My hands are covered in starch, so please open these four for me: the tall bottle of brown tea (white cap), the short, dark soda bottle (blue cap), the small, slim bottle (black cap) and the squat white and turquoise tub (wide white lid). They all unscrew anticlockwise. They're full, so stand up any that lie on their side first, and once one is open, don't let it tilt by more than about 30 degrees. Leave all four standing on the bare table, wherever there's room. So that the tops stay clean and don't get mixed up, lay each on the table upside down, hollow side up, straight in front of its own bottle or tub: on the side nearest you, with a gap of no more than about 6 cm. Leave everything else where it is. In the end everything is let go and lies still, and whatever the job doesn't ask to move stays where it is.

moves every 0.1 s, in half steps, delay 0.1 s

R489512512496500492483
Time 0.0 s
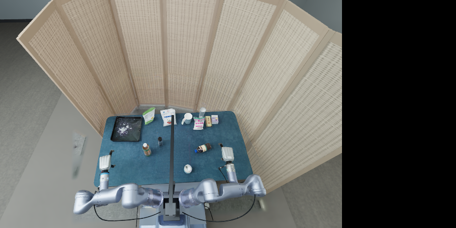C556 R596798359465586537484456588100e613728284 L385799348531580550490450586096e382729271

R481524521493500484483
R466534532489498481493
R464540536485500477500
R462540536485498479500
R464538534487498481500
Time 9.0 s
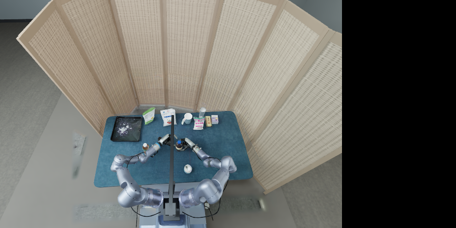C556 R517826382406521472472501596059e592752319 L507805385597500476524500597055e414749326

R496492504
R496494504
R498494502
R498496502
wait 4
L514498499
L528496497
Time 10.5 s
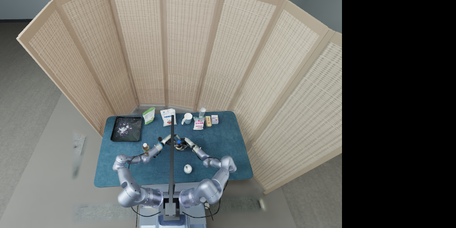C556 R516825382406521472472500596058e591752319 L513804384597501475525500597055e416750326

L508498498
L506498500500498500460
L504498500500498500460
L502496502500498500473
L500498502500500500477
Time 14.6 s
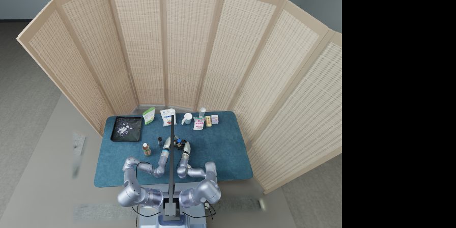C556 R514824389417521551553501585058e567774316 L514799384597511520480495598028e429759327

R501496560502496500490 L496522494503516522490
R499510566500492500490e490472534 L498524494505520526490
R500512548500494500490e491474530 L496514500505514520490
R499520530 L496516496505514520490
R495538520498496498490 L496520494507520526490
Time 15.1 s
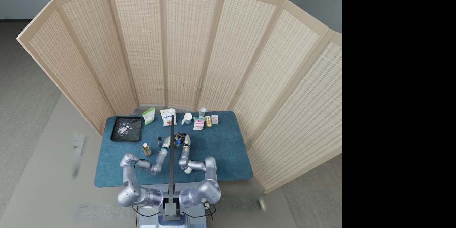C556 R515825404415520548549500587058e565769323 L513804383595532507497487599028e428750331

R497538512 L494522496511522531490
R498528506 L494522498511522531490
R498524502 L496522496511522531490
R496518502 L496520498513522531490
R498508500502500500534e487492511 L496522496513522529490
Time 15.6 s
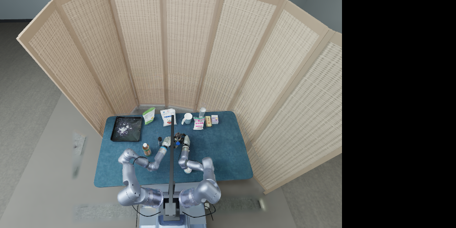C556 R514832405414522547548501588058e562770323 L511809382584554495518480596028e428744334

R498502500502500500534e489488514 L494522496515522529490
R502500502500500498523 L494524496515524529490
R506504500498500500506 L496524496515524529490
R519498489 L496526496515522529490
R531494479498498498500 L496526496515522529490
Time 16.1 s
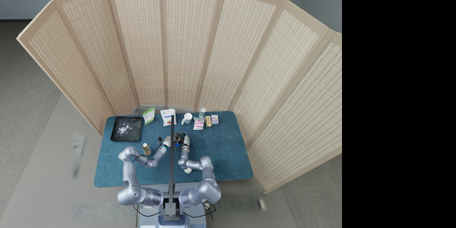C556 R514832405414521547548500588079e561768324 L510814382565575489543476587028e431738337

R550492468498494496500 L494524496517522527490
R556492457498490496500e568472497 L494520496517520525490
R546498466498494496500e548476498 L498516496511514517490
R540502462498490494508 L500514494509512514490
R540502450498486494508 L496516494511514519490
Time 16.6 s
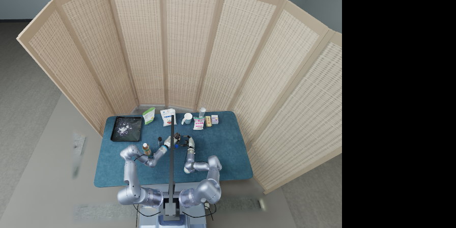C556 R524830397412523541542500591081e574764323 L508819381547588490560476576028e434736338

R548506450496488492506 L498514494511514517490
R544506448498486494500 L498512496513516517490
R543506442498482494500 L496514494515516521490
R538510450496484492500 L496512494511514517490
R534510450496484492500 L498512494513514517490
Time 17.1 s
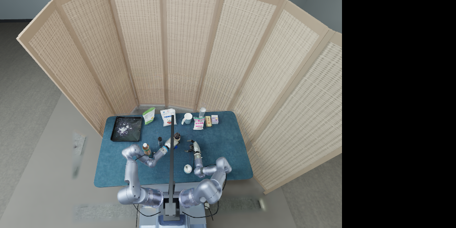C556 R534831384408528528529499596085e587758319 L507822381531595497573479565028e438735339

R535510440496482492500 L494516496519518523490
R528510455498488494500 L498512494511512515490
R524510459498488494500 L496514496511512515490
R526510447498484494500 L494516500519518521490
R535514440498482492500 L494524498523520525490
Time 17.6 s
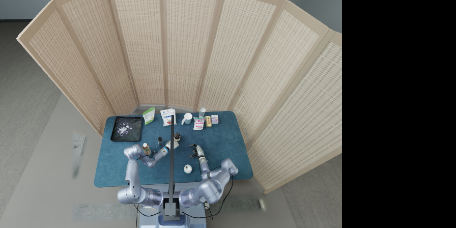C556 R540832372407533515516499599085e594754315 L505826380515599507584484552028e441736339

R529512443498482492500 L494528500523520525490
R522512449498484492500 L494534500521520523490
R522512451498486494500 L496536504523520523490
R518510453498486494500 L500538506523518523490
R516508457500488492500 L504536506523518523490
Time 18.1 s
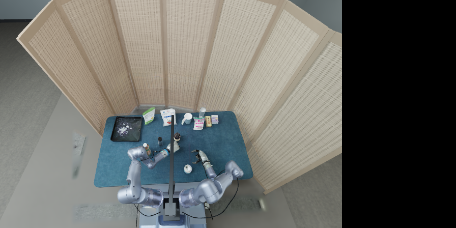C556 R546835359408538501501500600085e599751310 L503833382496596527594494534028e446741338

R512508461500490494500 L510532510525518525490
R510510462498490496500 L514530511525518525490
R506508466500490496500 L522522511523516523490e523528487
R503506468500490494500 L524516511523514523490e523524487
R499506470500492496500 L528508511521510519490
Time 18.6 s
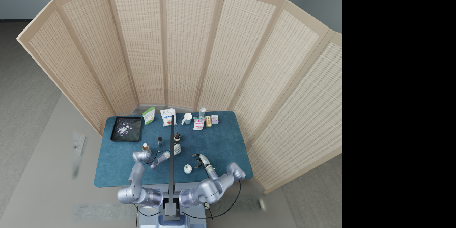C556 R547836350410543492491499600085e601750308 L506839386481584551598509520028e453748335

R499506472500494496500e509502484 L528506509517510517490
R497508472498494496500 L526506507515508517490
R497506476498494498500 L522506509515508517490
R499504486 L514508501508504508490
R499504486 L510508500506504506490
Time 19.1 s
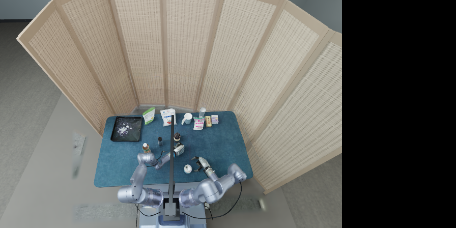C556 R546837344412545487485500599085e602750306 L512840389474572565597521515028e459751332

R499504486500498498500 L512508503508506508490e498516492
R499504486 L510506502508504508490e496514494
R499504488500496498500 L506512498504502504490
R497504484 L504516498504502504490
R497504488 L502512498504504504490
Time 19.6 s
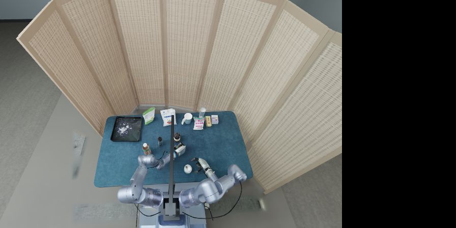C556 R545838341413546485482499598085e602751305 L514841391473566570596525513028e460754330

R498504490498498498500 L502508496500502502536
R499504488 L500504496500500502536
R498502492 L500504496500500500525
R500502496 L500504496498500500507
hold
